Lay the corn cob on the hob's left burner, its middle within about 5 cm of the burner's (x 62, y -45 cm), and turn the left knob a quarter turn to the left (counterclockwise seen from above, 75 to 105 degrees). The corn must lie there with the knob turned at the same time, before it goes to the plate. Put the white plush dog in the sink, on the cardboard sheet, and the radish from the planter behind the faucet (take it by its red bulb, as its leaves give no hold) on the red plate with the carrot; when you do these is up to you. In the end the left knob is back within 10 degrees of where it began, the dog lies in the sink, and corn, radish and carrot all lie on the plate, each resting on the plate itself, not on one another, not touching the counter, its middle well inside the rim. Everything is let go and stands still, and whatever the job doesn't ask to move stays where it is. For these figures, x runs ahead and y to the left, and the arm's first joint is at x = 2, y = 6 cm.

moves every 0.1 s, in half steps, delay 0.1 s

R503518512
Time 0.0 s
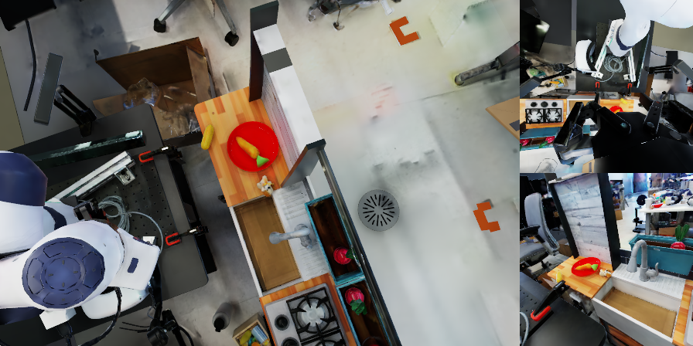C581 R430678244474596510458480589088e330609233

R508538526
R512556540500498500500
R511558543500496500500
R510556541499494498500
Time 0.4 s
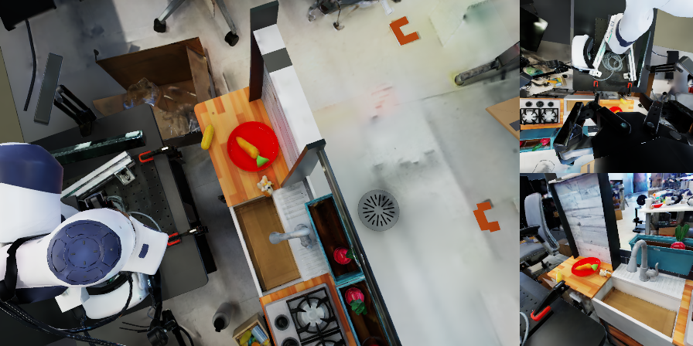C581 R432688250474596509457480588088e332608234

R512556540499494498500
R513556542499492498500
R513556542502490499500
R513556542502488499494
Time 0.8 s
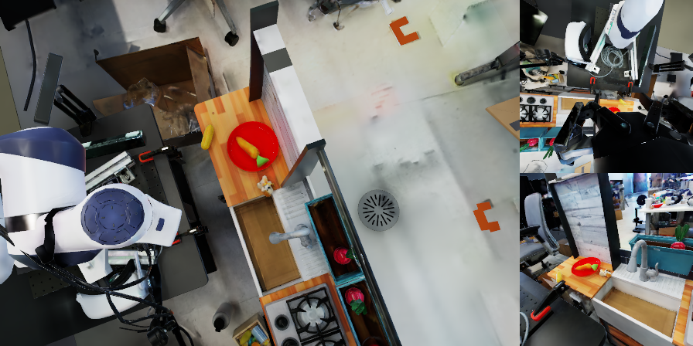C581 R434699258474596507451481585088e337606235

R512558540499488498494
R512558540499488498493
R511558543499486498500
R512556540501486497500
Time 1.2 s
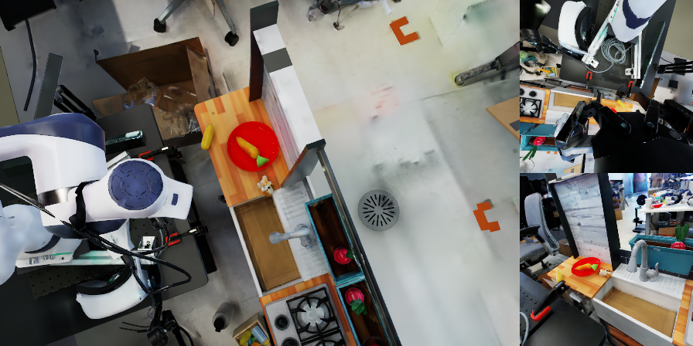C581 R436711267474597504443481580079e345604237

R514556539499486498500
R512556540500488500495
R515556541500488500495
R515556541501486497494
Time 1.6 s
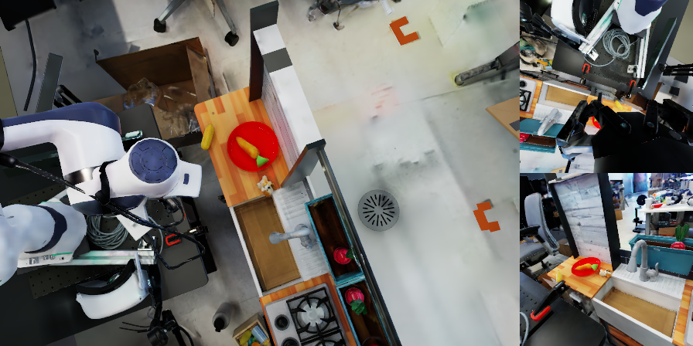C581 R439722273475597501436482575076e354602241

R515556541501486497500
R512558540502486499500
R514558539500486500500
R516558539499488498496
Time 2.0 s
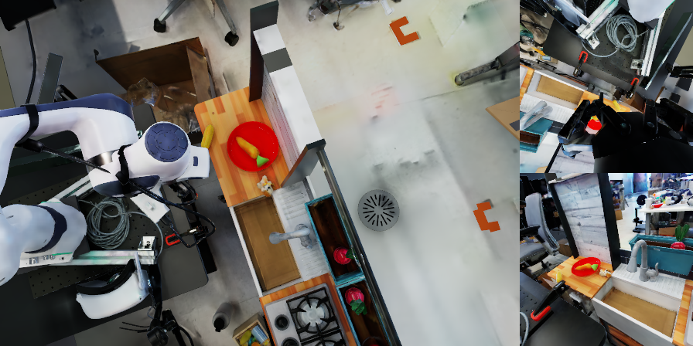C581 R441734281476597498428483567072e365602247

R518556541499488498500
R516556539499486498494
R515556538500486500500
R515558538502486499495
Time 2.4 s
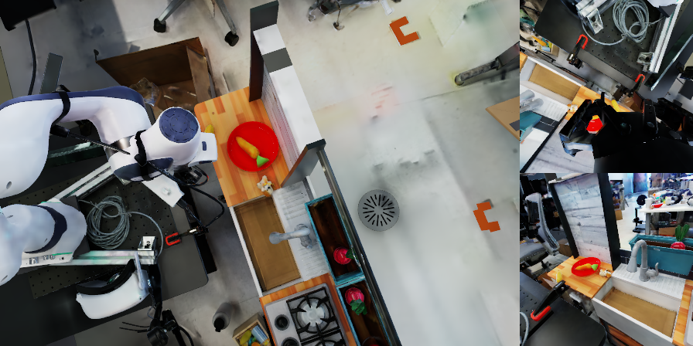C581 R444747290477597494421485559064e378605256

R517558537502488499500
R516558539499488498500
R516556542499486498500
R516556542499486498500
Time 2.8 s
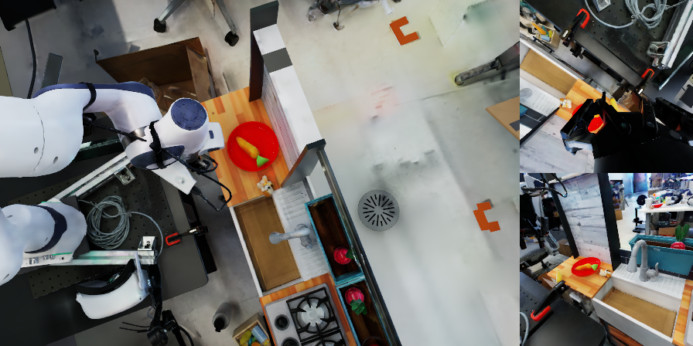C581 R447760298478597492415485551062e389610265

R515556538499486498500
R514556539499486498500
R511556543499486498500
R511556543499486498500
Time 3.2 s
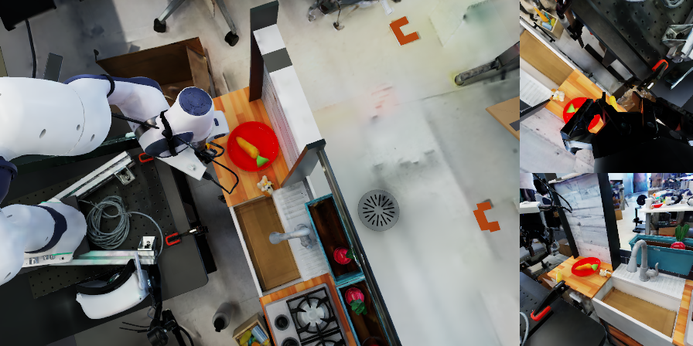C581 R449771306480597489410486542062e398617274

R513554542499486498500
R513554542499486498500
R511554543499488498500
R510556544499488498500
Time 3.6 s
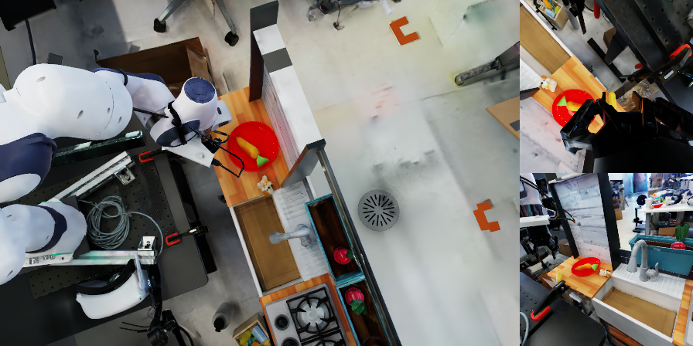C581 R451783314482598487406487532062e405625282

R510556544499490498500
R511554546500492500500
R511552543500494500500
R508532526
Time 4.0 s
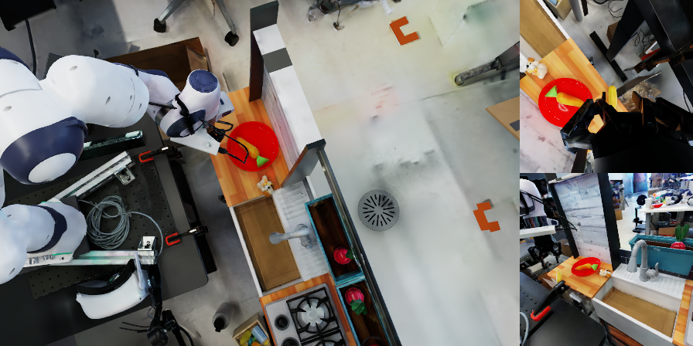C581 R452793322483598485404488527062e410634289

R505526523499496498500
R505522523
R506530527
R503528519
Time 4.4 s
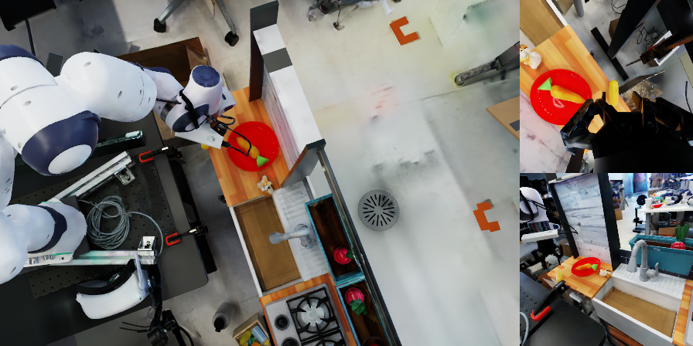C581 R453800328484598485404488525062e412640293

R505518516
R503512512
R503512512
R501512512500498500500
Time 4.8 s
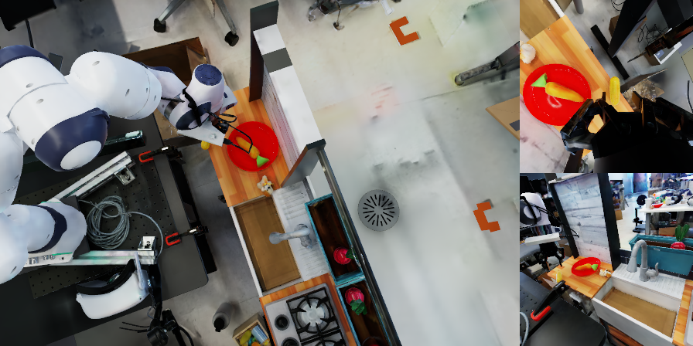C581 R454803330484598485404488525062e413644295

R502510513
R502512511
R504510509
R501506504
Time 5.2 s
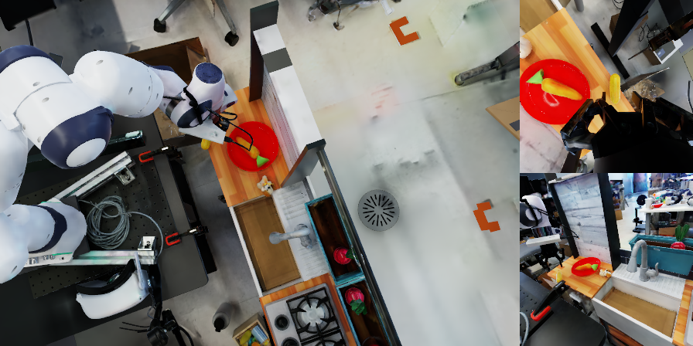C581 R454805332484598485404488524062e414646296

hold
hold
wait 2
R500516500
R499534498
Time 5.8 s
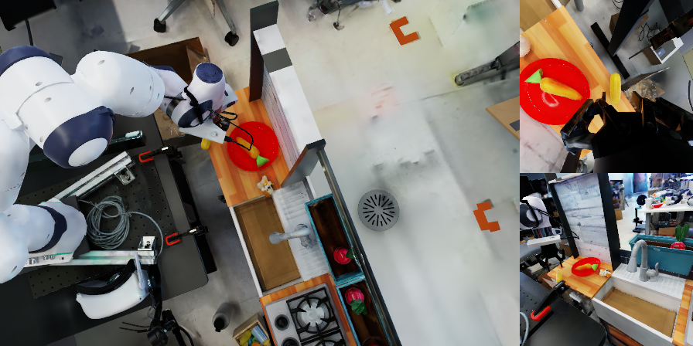C581 R454806332484598485404488524062e414648297

R498546497500502500500
R498542497
R501528497
R502522499502502499500
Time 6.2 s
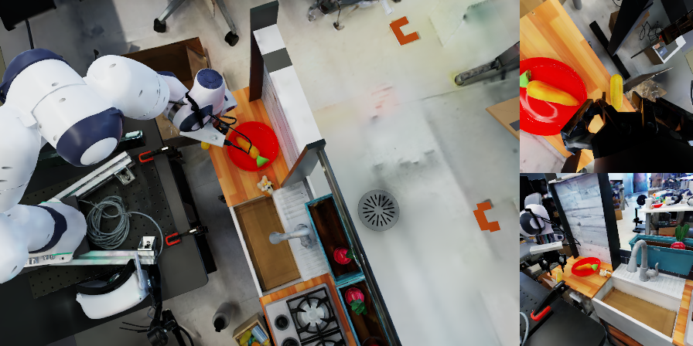C581 R453813331484597484404488525062e416653298

R501520497
R499518498
R499516498
R500514500
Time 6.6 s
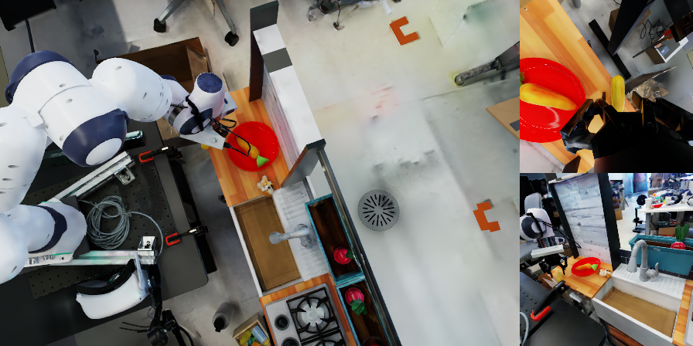C581 R453817331484598485404488525062e417655299

R499516498
R500512500
R503506501500500500460
R503502501500500500460
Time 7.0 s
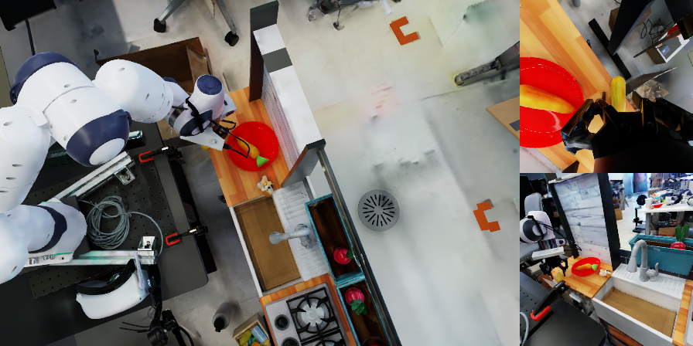C581 R452819330484598485404488525059e417657299

R503500501500500500460
R500502500500500500460
R500502500500500500462
R500502500500500500470
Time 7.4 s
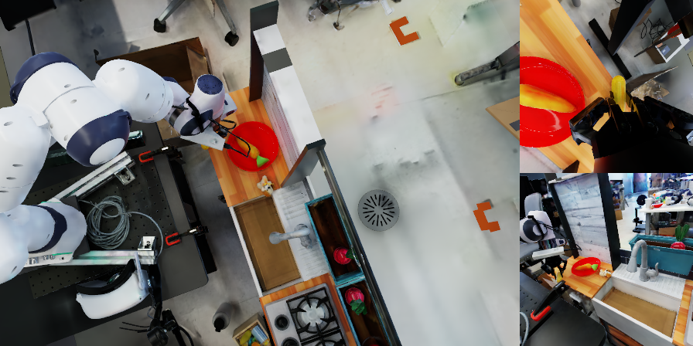C581 R452819330484598485404488525029e417657299

R502502499500500500472
R502502499500500500472
R500478500500500500472
R500454500
R506424484
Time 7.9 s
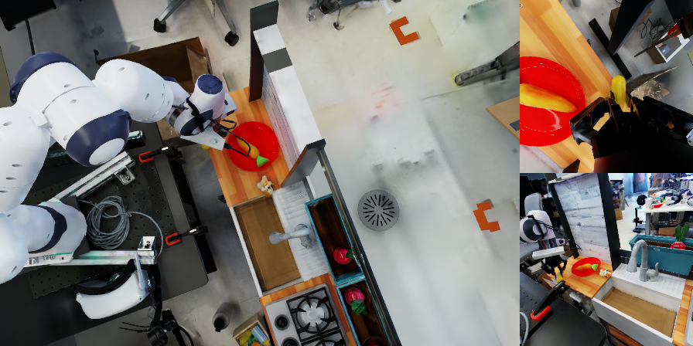C581 R453816331484598485404489525029e417654298

R512414468
R518432452500504500490
R521450448
R521464445501506497490
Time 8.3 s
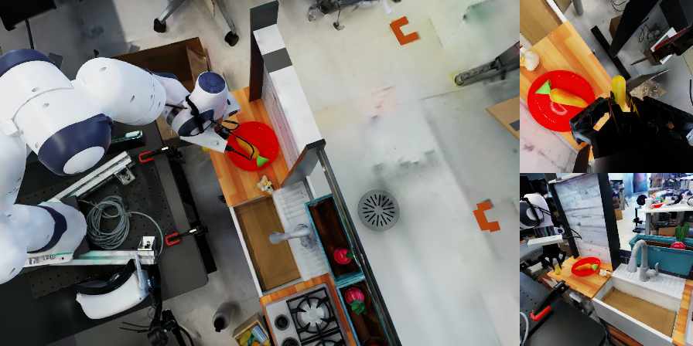C581 R457802323484598485405489527029e415642292

R523464444501508497490
R525464443501512497490
R525468443501512497490
R525472443502516496490
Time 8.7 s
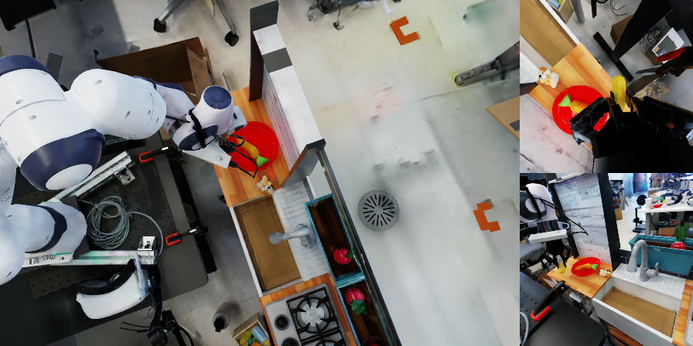C581 R463796311485598486407491535028e415637285

R525474443502516496490
R526474442501520494490
R526474442501520494490
R525474443501522494490
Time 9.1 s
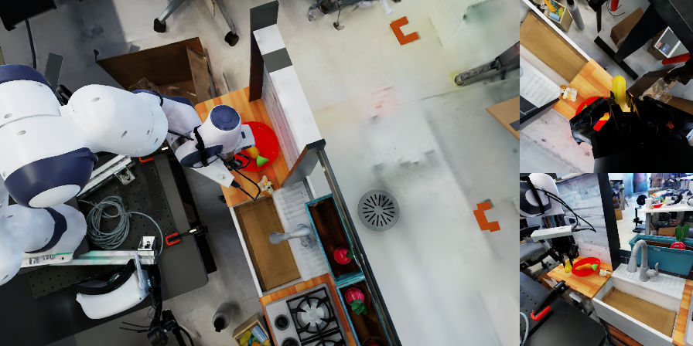C581 R469791298487599489413494548028e415633279

R525476443501522494490
R526476442501522494490
R525476443501522494490
R525476443501520494490
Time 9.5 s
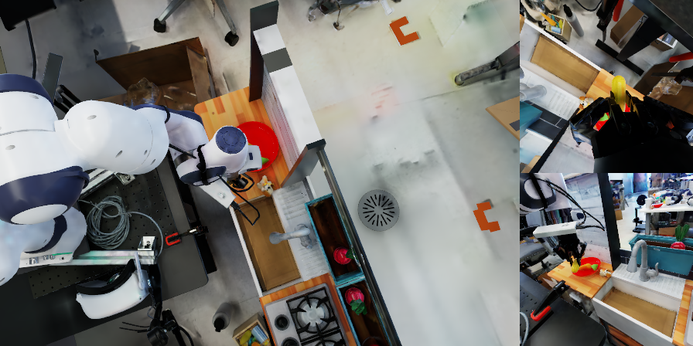C581 R476787286490599491422497562028e415629274

R525476443501520494490
R525480443503522493490
R526480442503522493490
R526480442501522494490
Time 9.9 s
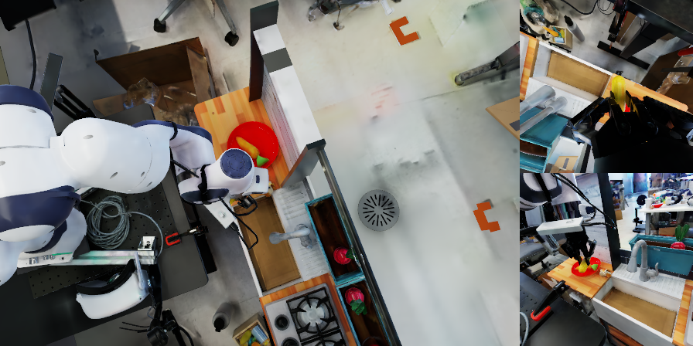C581 R482783273493600494433500574028e415627268

R526478442502522496490
R527480444502522496490
R528482441502522496490
R526482442501522494490
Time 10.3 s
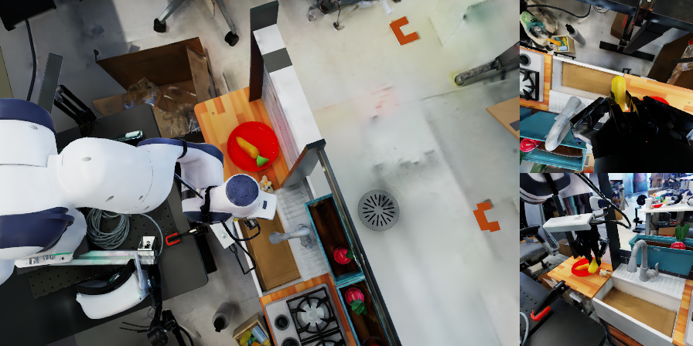C581 R487780262496600495445501583028e416626263

R526482445501522494490
R527484444501520494490
R529486442501520494490
R529490442501522494490
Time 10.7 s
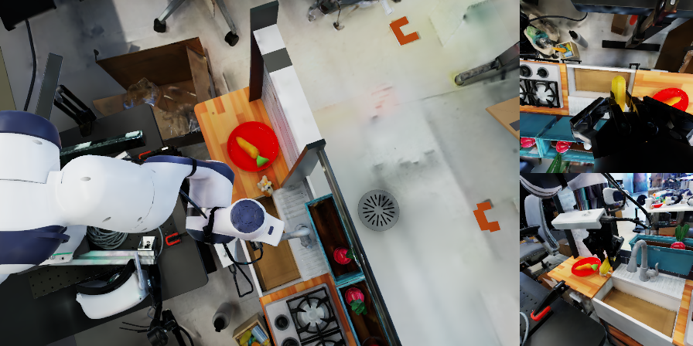C581 R494776247500600496460503592028e417626259

R531492441501522494490
R534496442501522494490
R534498442502522496490
R535502444502522496490
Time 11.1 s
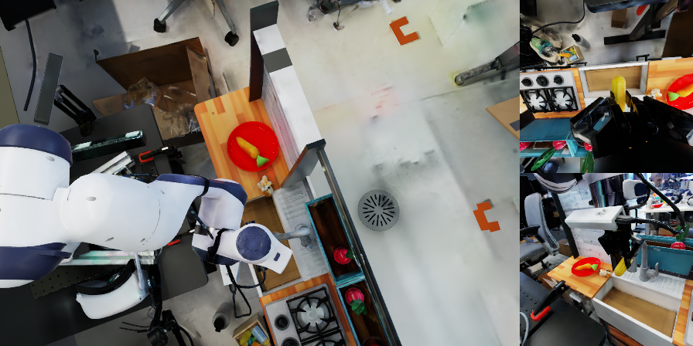C581 R501776235503600497477504597028e420628254

R536504445501522494490
R538508446501522494490
R540510447501522494490
R542512448503522493490
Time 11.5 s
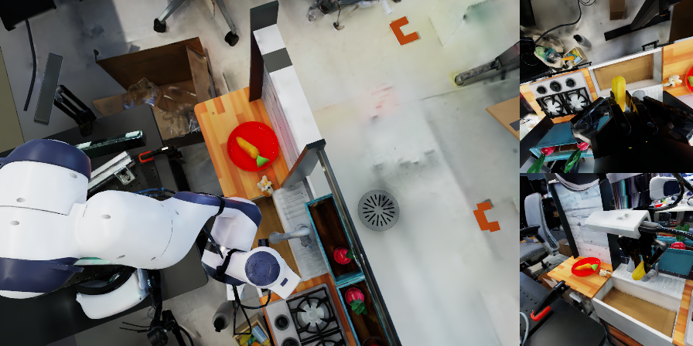C581 R509777222507600496493504600028e424633250

R541514449501522494490
R543516452502522496490
R545518451502522496490
R545520451503520493490
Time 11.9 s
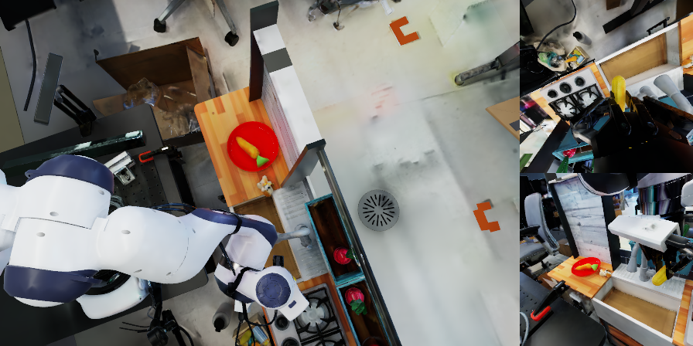C581 R516780213510599496508504600028e429640247

R545520451501520494490
R545524456501520494490
R548524456502520496490
R546524453502516496490
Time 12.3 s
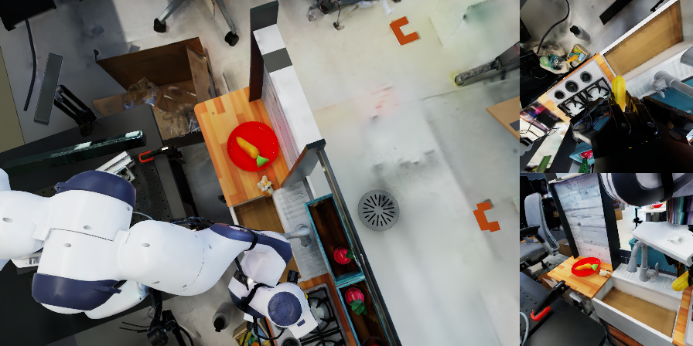C581 R526786201514599494525502597028e434651242

R546524453502514496490
R545526456501512497490
R543530457502510499490
R545532459502508499490
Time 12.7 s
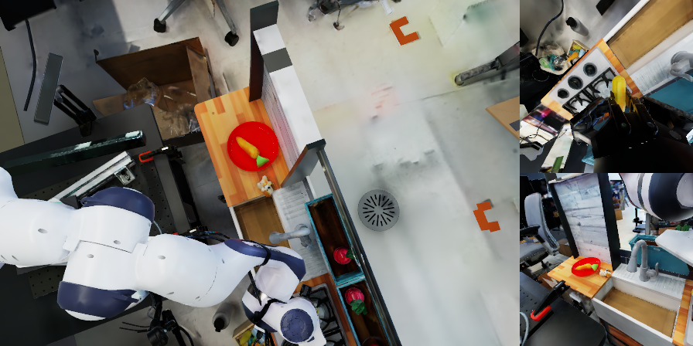C581 R535792191515599493533501594028e438663237

R543532460502506499490
R527520475
R519522485
R516522487
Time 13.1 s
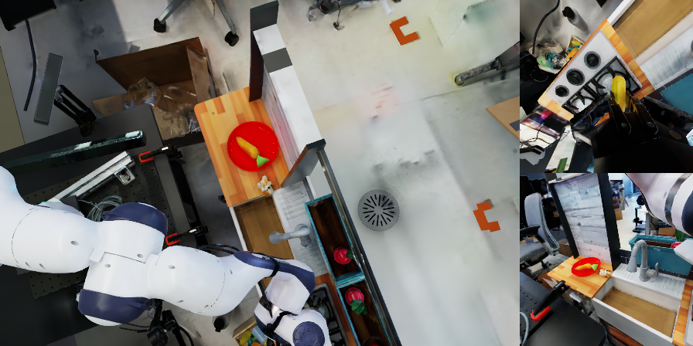C581 R541798186516599494536500593028e439676233

R516528485500502500490
R512524485
R507514493
R504510499
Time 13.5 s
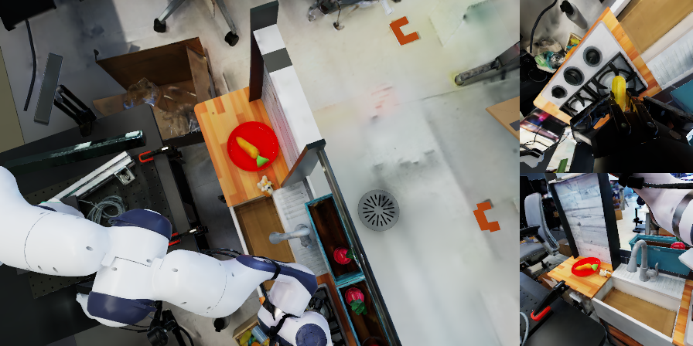C581 R543804183516599494536500593028e439683231

R502512499
R502512499
R502510499
R502510499
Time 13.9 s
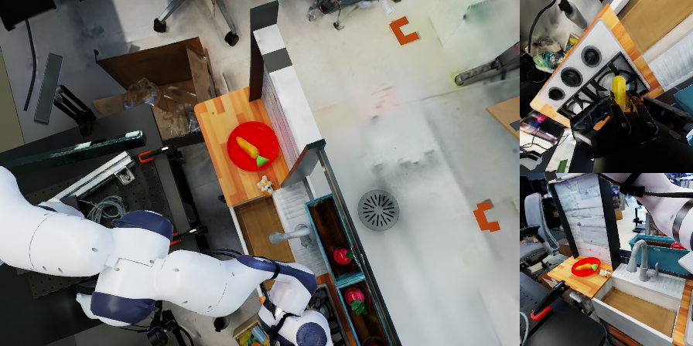C581 R543807183515599494536500593028e439686230

R502508499
R503502498500500500522
R503496498500500500522
R503494501502502499522
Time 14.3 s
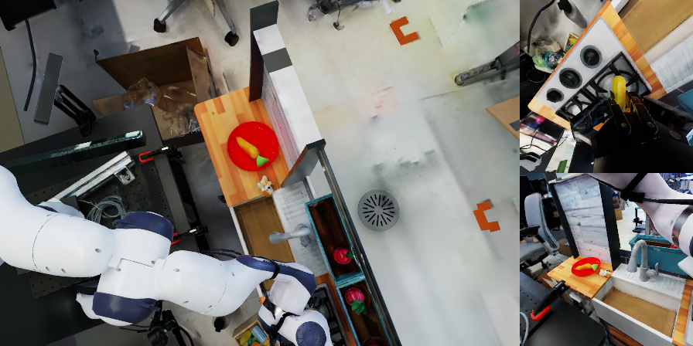C581 R543809183516599493536501593037e439688230

R500496500502502499514
hold
hold
hold
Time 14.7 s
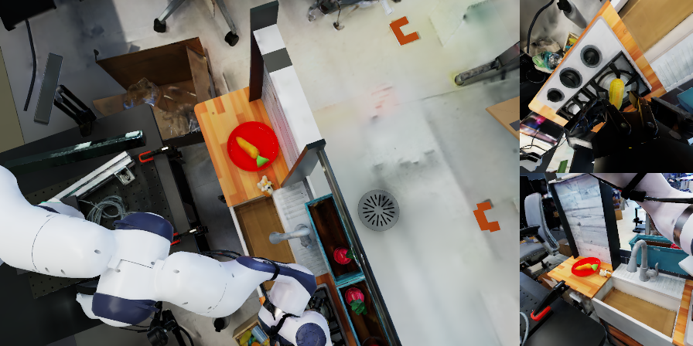C581 R543808183516599494537500593051e439687230

hold
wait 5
R497478502
R493458504
R478448500
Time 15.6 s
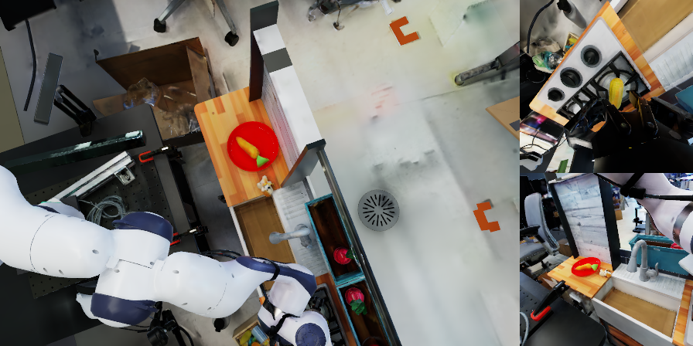C581 R543806183516598494537500593051e439685230

R465456497501500504500
R447486485503502508500
R442502481505504511500
R440516478506504513500
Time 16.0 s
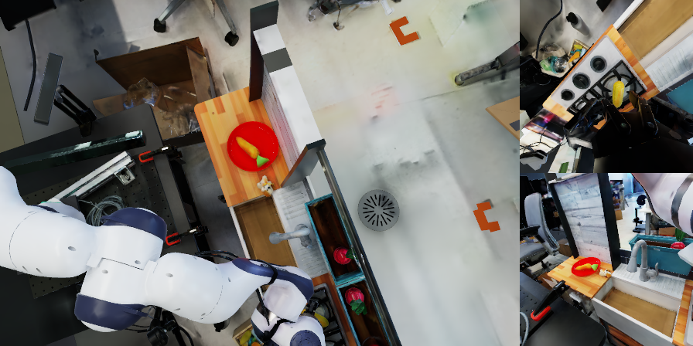C581 R533799181511599496538500592051e439673230

R444520477506504513500
R449528481504504514500
R455534482503504512500
R475524488502502506500
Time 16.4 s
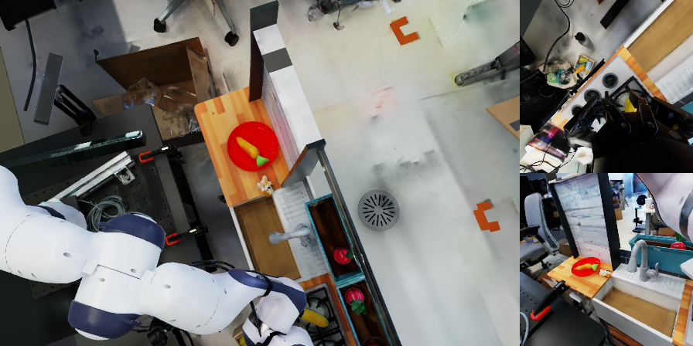C581 R522805177501600499541500591051e438672228

R490524492
R494526494501502502500
R491536494
R496530493
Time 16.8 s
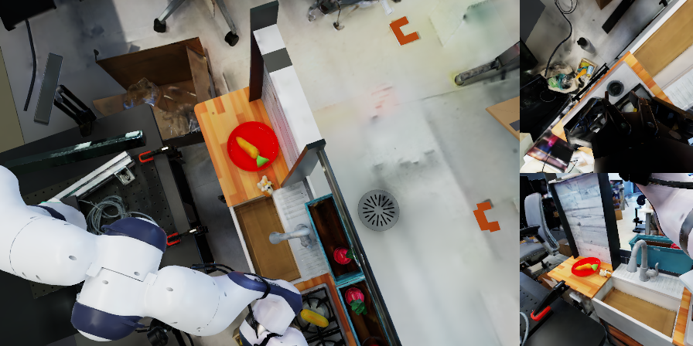C581 R519811176499600500541501591051e438675226

R502518499
R503514501
R503516498
R503516498
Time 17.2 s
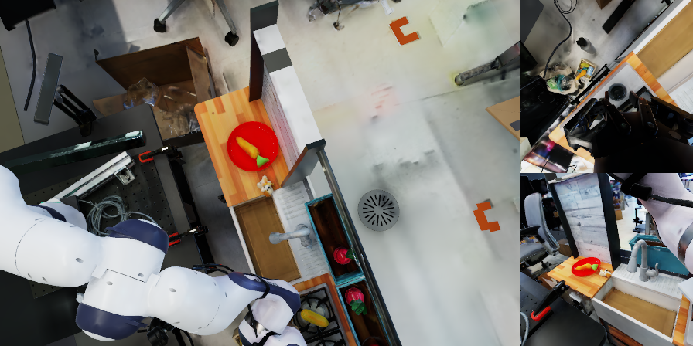C581 R518814176500600500541500591051e438679226

R503516498
R504516499
R503510498
R503504498500500500460
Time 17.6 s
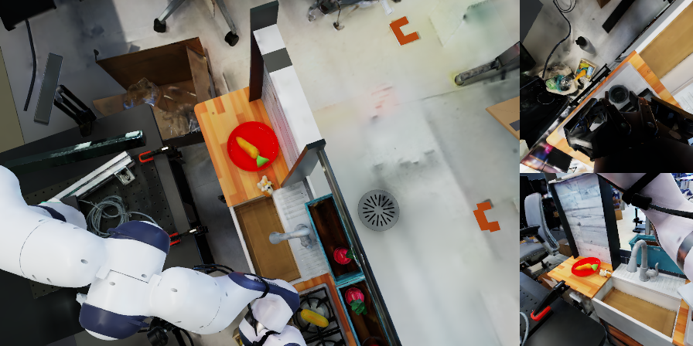C581 R518817176500600500541500591051e438681225

R503498498500500500460
R502500499500500500460
R500500500500500500464
R498502497500500500467
